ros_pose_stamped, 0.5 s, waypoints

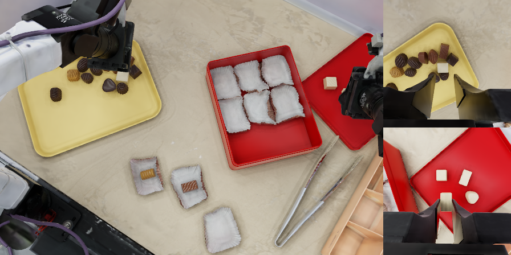R 554 -155 67, 59 35 -73, 51 -86 0, 20. L 350 315 74, 41 13 -90, 40 -92 5, 38. Camera 153 -2 751, 22 14 -96, 53 -85 0
right_pose: {position: {x: 0.5535, y: -0.1549, z: 0.0671}, orientation: {x: -0.897, y: -0.244, z: -0.356, w: 0.098}}
right_gripper: {position: 0.0200}
left_pose: {position: {x: 0.3499, y: 0.3154, z: 0.0738}, orientation: {x: -0.954, y: -0.205, z: -0.220, w: 0.022}}
left_gripper: {position: 0.0382}

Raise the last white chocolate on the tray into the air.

right_pose: {position: {x: 0.5536, y: -0.1559, z: 0.0404}, orientation: {x: -0.896, y: -0.244, z: -0.358, w: 0.098}}
right_gripper: {position: 0.0082}
left_pose: {position: {x: 0.3459, y: 0.3153, z: 0.0425}, orientation: {x: -0.961, y: -0.208, z: -0.177, w: 0.032}}
left_gripper: {position: 0.0375}
